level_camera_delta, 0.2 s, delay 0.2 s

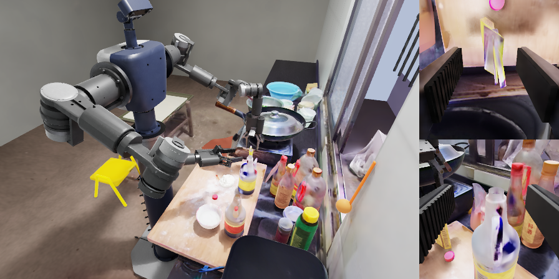R 127 649 827, 92 17 35, 36 1 -93, 61. L 233 743 1013, 1 100 0, -92 1 40, 47. Camera 920, 0 56 83, 100 0 0

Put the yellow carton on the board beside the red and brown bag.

R500500500500500500501 L501427500500500500503
